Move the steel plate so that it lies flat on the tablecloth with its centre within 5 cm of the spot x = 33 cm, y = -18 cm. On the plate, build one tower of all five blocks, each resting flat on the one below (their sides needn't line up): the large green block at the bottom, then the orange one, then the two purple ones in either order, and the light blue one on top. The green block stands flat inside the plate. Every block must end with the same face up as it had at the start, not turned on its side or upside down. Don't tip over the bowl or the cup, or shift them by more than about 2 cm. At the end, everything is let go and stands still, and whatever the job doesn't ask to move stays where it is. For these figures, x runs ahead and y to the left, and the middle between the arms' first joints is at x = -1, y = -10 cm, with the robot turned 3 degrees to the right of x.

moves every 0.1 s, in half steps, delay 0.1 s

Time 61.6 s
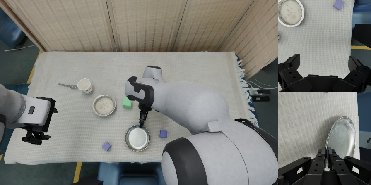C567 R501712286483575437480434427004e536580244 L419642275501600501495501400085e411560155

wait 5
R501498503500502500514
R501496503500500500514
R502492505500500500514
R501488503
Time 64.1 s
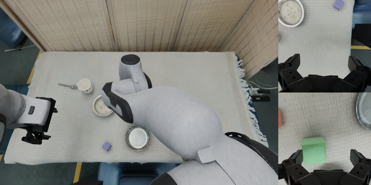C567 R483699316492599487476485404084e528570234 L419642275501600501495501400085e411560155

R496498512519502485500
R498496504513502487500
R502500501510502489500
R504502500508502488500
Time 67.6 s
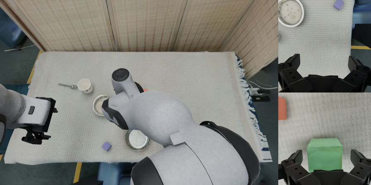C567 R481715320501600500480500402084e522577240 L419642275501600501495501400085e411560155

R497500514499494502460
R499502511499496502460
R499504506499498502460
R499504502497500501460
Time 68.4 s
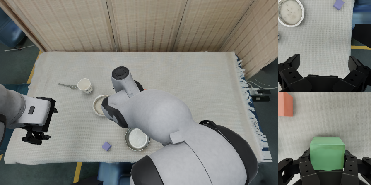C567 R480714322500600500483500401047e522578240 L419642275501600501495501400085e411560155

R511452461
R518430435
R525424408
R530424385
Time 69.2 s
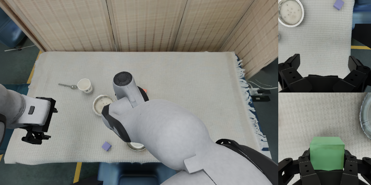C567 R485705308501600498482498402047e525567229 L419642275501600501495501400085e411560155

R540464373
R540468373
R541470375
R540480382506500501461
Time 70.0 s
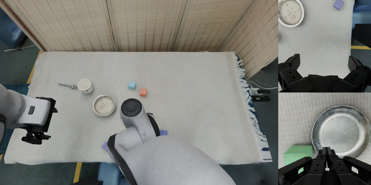C567 R493704281501600498483498401002e528557212 L419642275501600501495501400085e411560155

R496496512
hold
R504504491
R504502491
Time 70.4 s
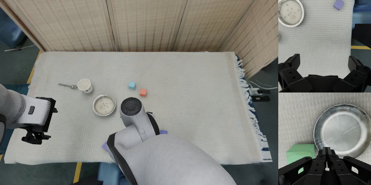C567 R492704283500600498483498401002e528558212 L419642275501600501495501400085e411560155

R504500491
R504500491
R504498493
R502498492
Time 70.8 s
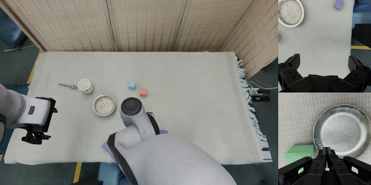C567 R492704282500600497483498402002e528558213 L419642275501600501495501400085e411560155

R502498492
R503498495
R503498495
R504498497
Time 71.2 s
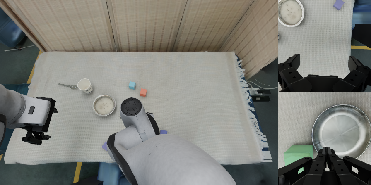C567 R492704282500600497483497401002e528558213 L419642275501600501495501400085e411560155

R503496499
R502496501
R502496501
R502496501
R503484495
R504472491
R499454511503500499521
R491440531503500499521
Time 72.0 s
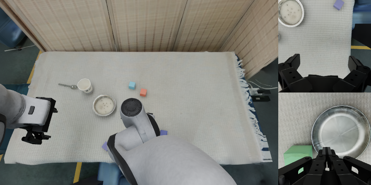C567 R492703282501600498483498401002e528557211 L419642275501600501495501400085e411560155

R484454550502500501540
R480472559500500500540
R478494558497500501540
R481510553497500501540
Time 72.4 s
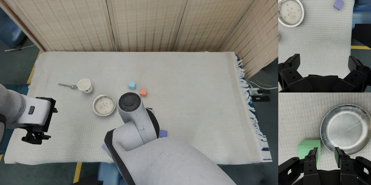C567 R491695288501600501483501401043e529556209 L419642275501600501495501400085e411560155

R482520549496500500540
R485526539496500500529
R488530534494500499518
R490532529496500498506
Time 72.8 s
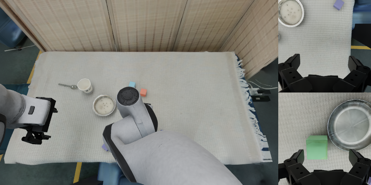C567 R489696291500600501483501401082e528557211 L419642275501600501495501400085e411560155

R493532528
R493534528
R492534530
R492530530
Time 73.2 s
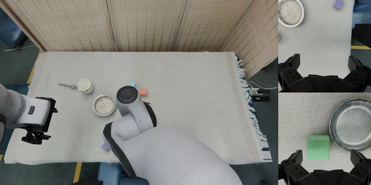C567 R489698293501600500485500401085e528558214 L419642275501600501495501400085e411560155

R491526527
R493522523
R492520521
R492518521
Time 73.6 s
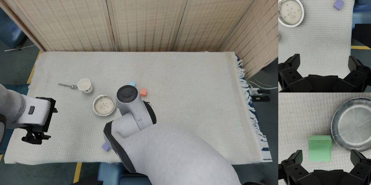C567 R489699294501600500485500401085e528559216 L419642275501600501495501400085e411560155

R493516519
R494514513
R493508505
R494502499
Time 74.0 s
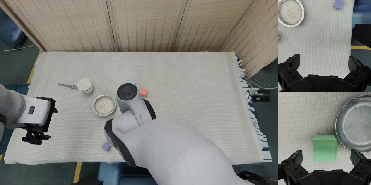C567 R489701296501600500483500401085e527561219 L419642275501600501495501400085e411560155

R495496497
R499494497
R504494497
R505494498
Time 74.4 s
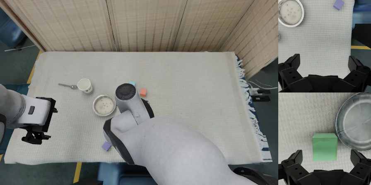C567 R487702296501600500483500401085e527561220 L419642275501600501495501400085e411560155

R505494498
R504494497
R502494496
R502494496
R502494496
R500504500
R499516506
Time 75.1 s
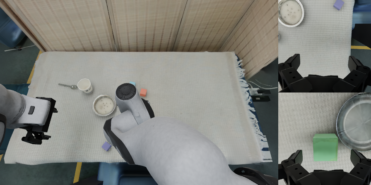C567 R488702297501600500483500401085e527561220 L419642275501600501495501400085e411560155

R498532504
R498544504
R496554503
R496558500
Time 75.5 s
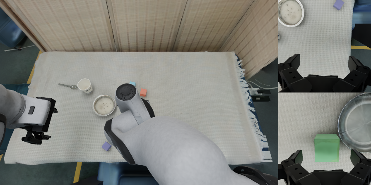C567 R488703297501600501484501401085e526562221 L419642275501600501495501400085e411560155

R496550500
R496542500
R496538498
R496536498
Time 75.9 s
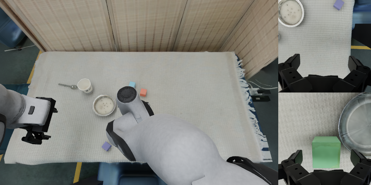C567 R488708297501600500484500401085e526564224 L419642275501600501495501400085e411560155

R497536496
R498538495
R498536495
R498530495
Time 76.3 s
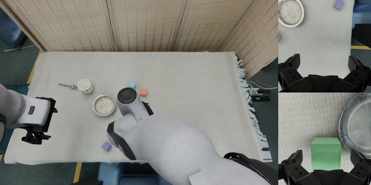C567 R488710297501600500484501401085e525565225 L419642275501600501495501400085e411560155

R497526496
R497522496
R497520496
R497520496
R497518496
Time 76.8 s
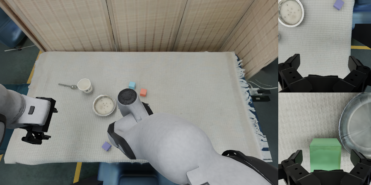C567 R488712296501600500483500401085e525565226 L419642275501600501495501400085e411560155

R498514499
R500508500
hold
R500496504
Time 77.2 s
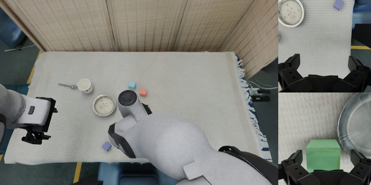C567 R488714295501600500483500401085e525566228 L419642275501600501495501400085e411560155

R498494504
R498494504
R498494504
R498494504
R499496502
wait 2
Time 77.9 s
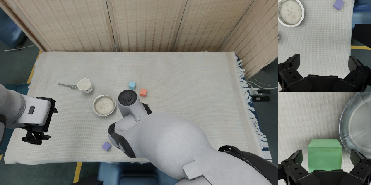C567 R488714296500600500483500401085e525566228 L419642275501600501495501400085e411560155

hold
R501498498498500499460
R501496498498500499460
R501496498498500499460
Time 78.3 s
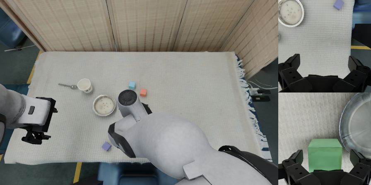C567 R488714296501600500483500401076e525566228 L419642275501600501495501400085e411560155

R501496498498500499460
R501496498500500500460
R501498498500500500460
R501498498499500502460
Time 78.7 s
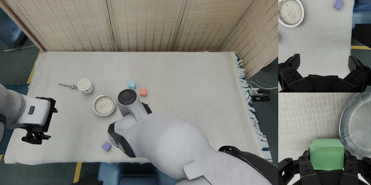C567 R488714296501600500483500401047e525566228 L419642275501600501495501400085e411560155

R499498497499500502460
R500484504
R501470512
R507442490
R512420466
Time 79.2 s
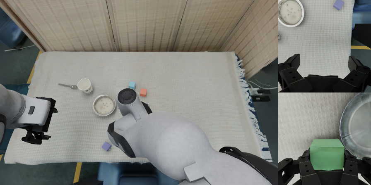C567 R488712297501600500483500401047e525565226 L419642275501600501495501400085e411560155

R520424436
R529438409
R538456392
R534474412
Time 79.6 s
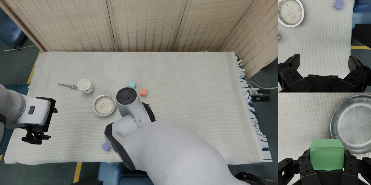C567 R489703291502600499482500402047e527560217 L419642275501600501495501400085e411560155

R533494420
R526506433
R524516438
R520518445
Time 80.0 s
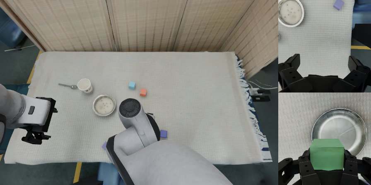C567 R493701280502600498482499402047e528556208 L419642275501600501495501400085e411560155

R518514455
R514512467504498504490
R511512477504498504490
R509512482
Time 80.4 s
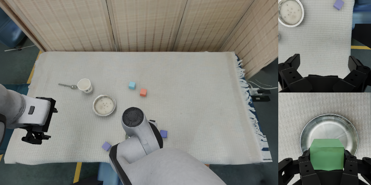C567 R495704274502600498482498402047e528556207 L419642275501600501495501400085e411560155

R509514487
R508516488
R508518488
R507518490
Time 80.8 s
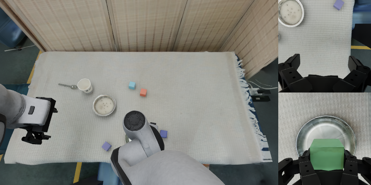C567 R496706271502600499482499402047e528555207 L419642275501600501495501400085e411560155

R505516494
R504514497
R504512500
R504512502
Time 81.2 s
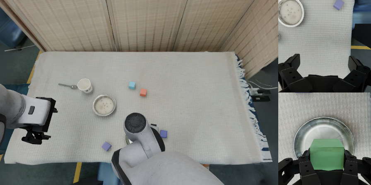C567 R496706270501600499482499402047e528556207 L419642275501600501495501400085e411560155

R504512502
R504512500
R504512500
R503510499
R500508500
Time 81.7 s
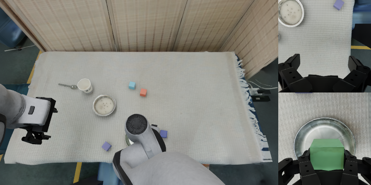C567 R497707270501600500482500402047e529556207 L419642275501600501495501400085e411560155

R497504501
hold
hold
R498498504
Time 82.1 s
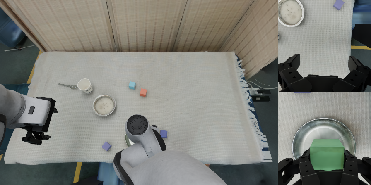C567 R497708270500600500482500402047e529556208 L419642275501600501495501400085e411560155

R500498504
R500498504
R500498504
R498498504
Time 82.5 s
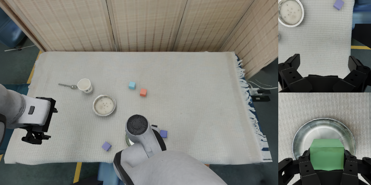C567 R497708270500600500483500401047e529556208 L419642275501600501495501400085e411560155

R498498504
hold
hold
hold
hold
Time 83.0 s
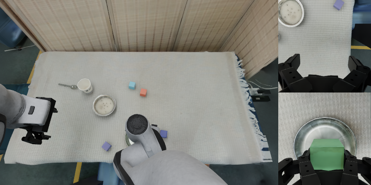C567 R497708271500600500483500401047e529556208 L419642275501600501495501400085e411560155

hold
R502506496
R502512496
R502516496
R502520496
R503524499
R503524499
R504518502
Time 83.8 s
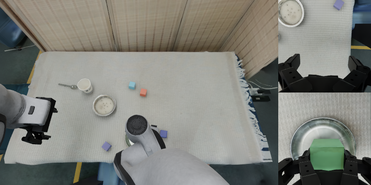C567 R497710270501600499485499401047e528557210 L419642275501600501495501400085e411560155

R503512504
R503506504
R500502504
R500502504
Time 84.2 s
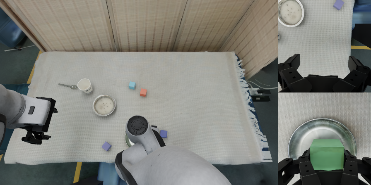C567 R497712269500600499485499401047e528557212 L419642275501600501495501400085e411560155

R500502504
R501502503
hold
hold
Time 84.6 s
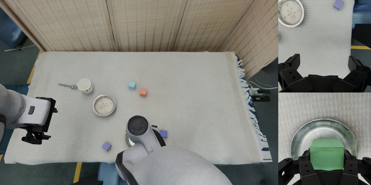C567 R497712270500600500483500401047e528557212 L419642275501600501495501400085e411560155

R496502498
R496502498
hold
hold
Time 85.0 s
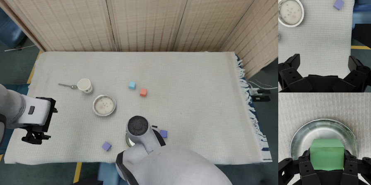C567 R497712270500600500483500401047e528558212 L419642275501600501495501400085e411560155

hold
hold
hold
R500498500500500500538
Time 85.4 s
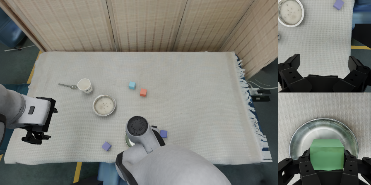C567 R497712270500600500483500401047e528558212 L419642275501600501495501400085e411560155

R500498500500500500538
R500498500500500500538
R500498500500500500530
R503482495500500500518
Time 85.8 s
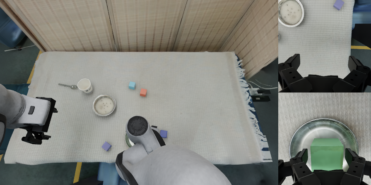C567 R497712270500600500483500401073e528558212 L419642275501600501495501400085e411560155

R505466489500500500506
R505436512
R506408534
R508410560
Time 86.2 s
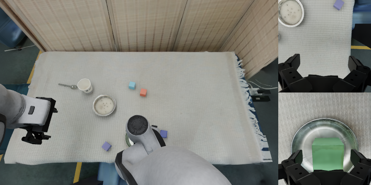C567 R497710271501600500482500402085e528557211 L419642275501600501495501400085e411560155

R511424577500500500500
R516448586
R516472563
R518486567
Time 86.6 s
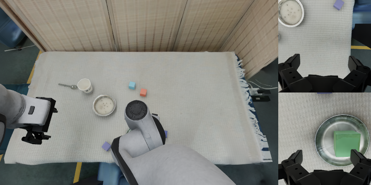C567 R497699283501600502481502402085e530555207 L419642275501600501495501400085e411560155

R516498572495500502500
R514502585495500502500
R512506571493498501500
R513508578493498501500
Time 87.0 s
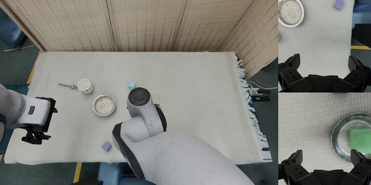C567 R499697293501600502478502402085e530557211 L419642275501600501495501400085e411560155

R513508582494498499500
R515506592
R514504576
R513506578
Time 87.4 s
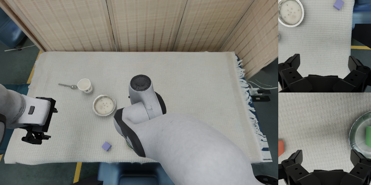C567 R500698305501600501477501403085e530561219 L419642275501600501495501400085e411560155

R513506582497496501500
R513506591497498501500
R512504575
R512508575
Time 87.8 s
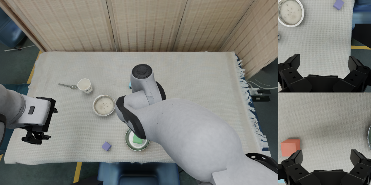C567 R502699317501600502475502403085e530565227 L419642275501600501495501400085e411560155

R510508570495496502500
R508508569495496502500
R509506563495496502500
R508504555
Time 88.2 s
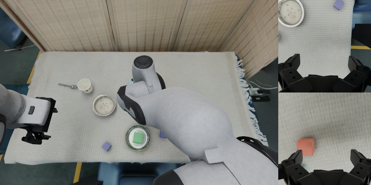C567 R503700328501600501474501403085e530570234 L419642275501600501495501400085e411560155

R506500537496496503500
R504500529497494501500
R505500522497494501500
R504500520497494501500
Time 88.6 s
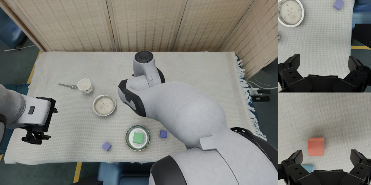C567 R504702333501600501473501404085e530574238 L419642275501600501495501400085e411560155

R505500521496494503500
R505500521496494503500
R505500521496494503500
R505500518496496503500
